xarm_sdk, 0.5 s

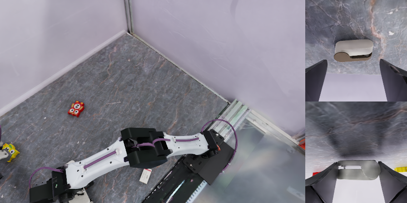R 321 125 19, 39 -2 -92, 16 99 5, 65. L 487 378 46, -2 9 -100, -99 -14 1, 85. Camera -1 8 805, 34 -36 -87, -72 -70 1
right.set_servo_cartesian([321.2, 125.1, 19.0, 177.1, 22.7, 169.8])
right.set_gripper_position(652)
left.set_servo_cartesian([487.3, 377.6, 46.1, 179.6, 5.0, -82.3])
left.set_gripper_position(850)

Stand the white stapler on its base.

right.set_servo_cartesian([320.6, 115.6, 17.8, 180.2, 23.7, 171.5])
right.set_gripper_position(546)
left.set_servo_cartesian([487.6, 377.6, 46.4, 179.7, 5.0, -82.2])
